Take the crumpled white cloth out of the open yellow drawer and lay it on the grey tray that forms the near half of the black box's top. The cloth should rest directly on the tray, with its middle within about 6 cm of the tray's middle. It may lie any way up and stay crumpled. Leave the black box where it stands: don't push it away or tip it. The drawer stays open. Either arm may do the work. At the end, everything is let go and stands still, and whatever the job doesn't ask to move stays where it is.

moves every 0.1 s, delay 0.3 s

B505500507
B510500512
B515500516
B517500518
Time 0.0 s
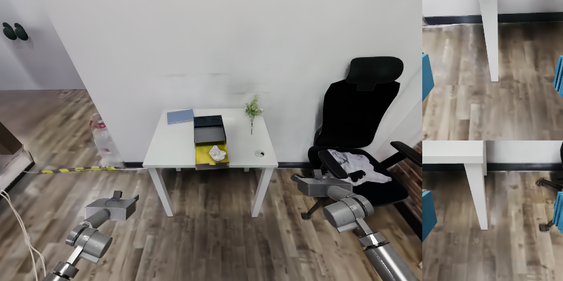C543 R597666365502566575600500497074e600629247 L405682356499565576600505498074e400632234 E500543

B518500519
B518500519
B518501519
B518501519
B517501520
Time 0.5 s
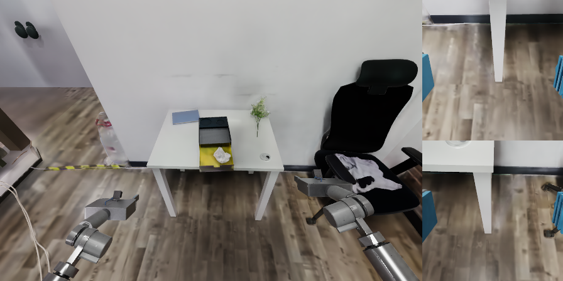C543 R597666365502566575600500497074e600629245 L405682356499565576600505498074e400632234 E500543

B517501520
B517501520
B518501520
B518501519
B518501519
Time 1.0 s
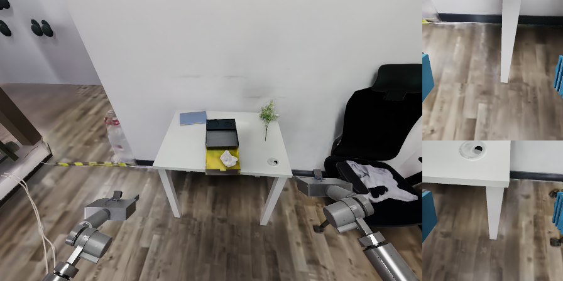C543 R597666365502566575600500497074e600629245 L405682356499565576600505498074e400632234 E500543

B518501519
B518501519
B518501519
B517501520
B517501520
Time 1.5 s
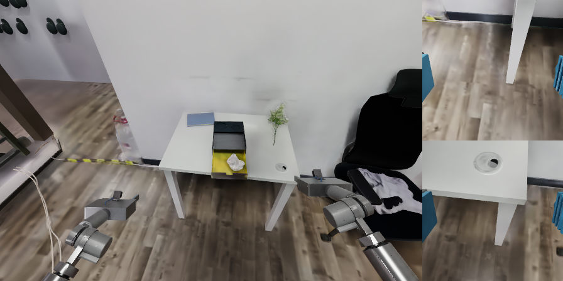C543 R597666365502566575600500497074e600629245 L405682356499565576600505498074e400632234 E500543

B517501519
B518501519
B518501519
B518501520
B518501520
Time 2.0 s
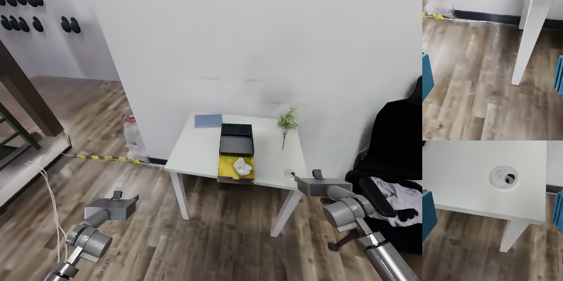C543 R597666365502566575600500497074e600629246 L405682356499565576600505498074e400632234 E500543

B518501519
B518501520
B518501519
B517501519
B517501520
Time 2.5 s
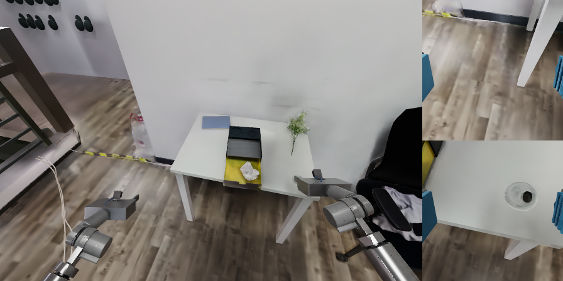C543 R597666365502566575600500497074e600629245 L405682356499565576600505498074e400632234 E500543

B517501520
B518501520
B518501519
B518501519
B518500519
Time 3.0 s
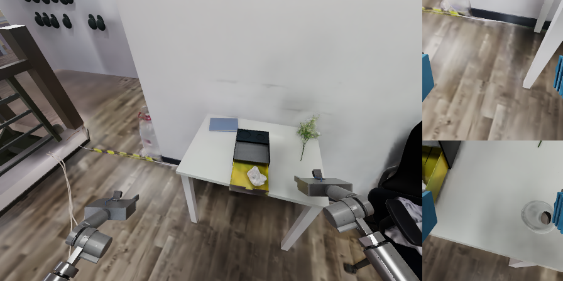C543 R597666365502566575600500497074e600629245 L405682356499565576600505498074e400632234 E500543

B518500519
B518501520
B518501520
B518501520
B518501519
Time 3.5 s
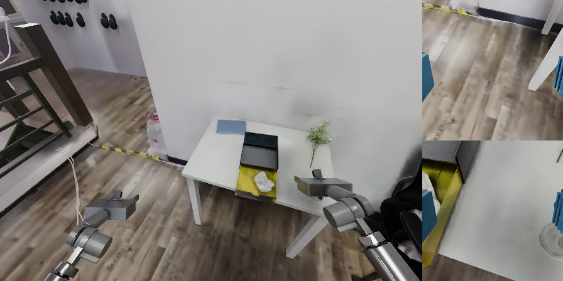C543 R597666365502566575600500497074e600629245 L405682356499565576600505498074e400632234 E500543

B518501519
B518501519
B518501519
B518501520
B518501520
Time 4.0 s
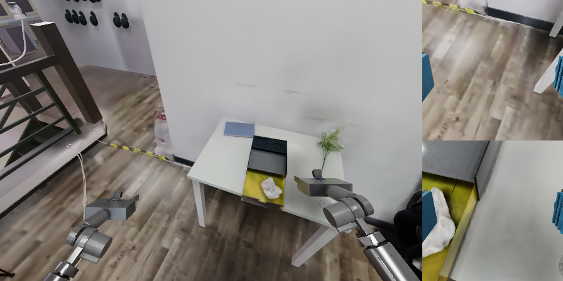C543 R597666365502566575600500497074e600629245 L405682356499565576600505498074e400632234 E500543

B517501520
B517501519
B517500519
B518500519
B518500519
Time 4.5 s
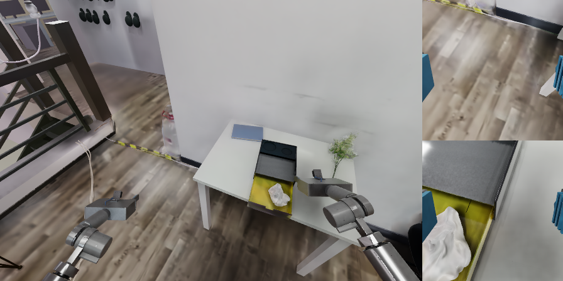C543 R597666365502566575600500497074e600629245 L405682356499565576600505498074e400632234 E500543

B518501520
B518501520
B518501520
B518501519
B518501519
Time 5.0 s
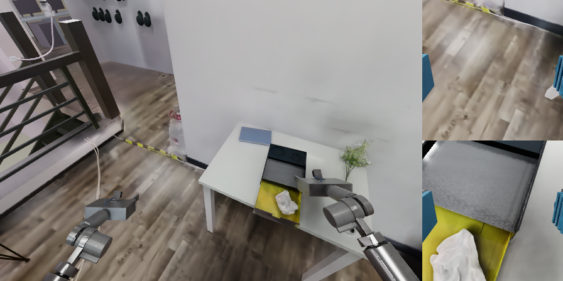C543 R597666365502566575600500497074e600629245 L405682356499565576600505498074e400632234 E500543

B518501519
B518501520
B518501520
B513500514
B508500508
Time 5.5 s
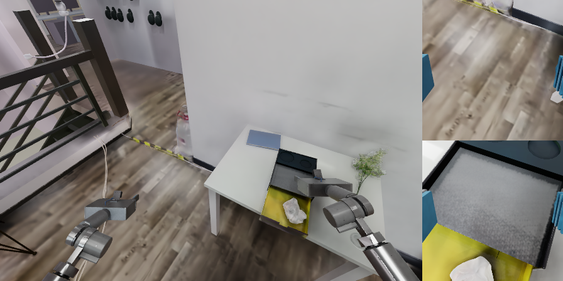C543 R597666365502566575600500497074e600629245 L405682356499565576600505498074e400632234 E500543

hold
hold
hold
hold
R500503496498499500500e505499500
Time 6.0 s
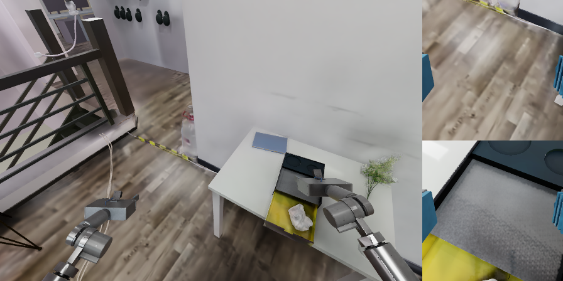C543 R597666365502566575600500497074e602629245 L405682356499565576600505498074e400632234 E500543

R498513486492497501500e517496501
R499525472486496501500e530492502
R502534457480495501500e538489500
R506537447477495499500e538486500
R509532448480496498500e532487499
R509520464487498499500e520491498
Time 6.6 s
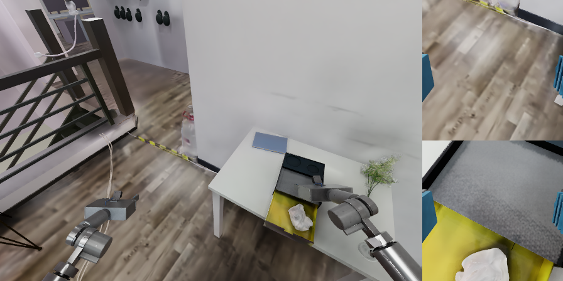C543 R596676353497580560600501504074e610626245 L405682356499565576600505498074e400632234 E500543

R506507486495500499500e508496499
R501501498
hold
hold
hold
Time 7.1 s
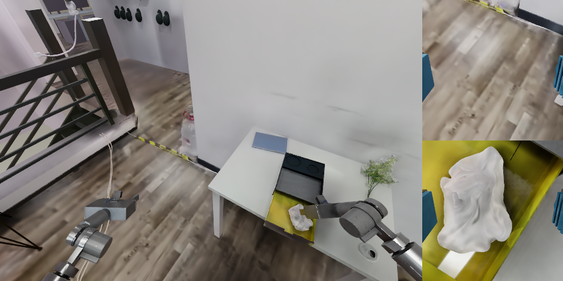C543 R599686338496591542600501507074e621622246 L405682356499565576600505498074e400632234 E500543

R496504502e501499503
R488515506500499501500e501496509
R483527510e501494516
R485532511e501492519
R491529509e500492518
R498518506e500495512
R499507502e500498505
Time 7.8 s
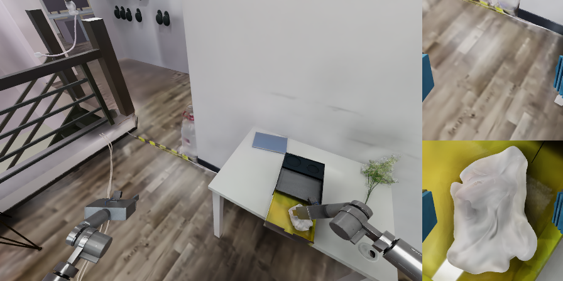C543 R593696342495591542600502508074e621620250 L405682356499565576600505497074e400632234 E500543

hold
hold
hold
hold
hold
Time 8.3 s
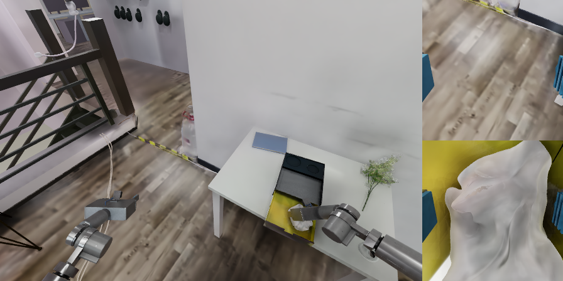C543 R592700343495591542600501508074e622619254 L405682356499565576600505497074e400632234 E500543

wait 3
R501501500500501499500
R502503500
R501506500
R500508500
R500508500
R501508500
R501507499
R501505500
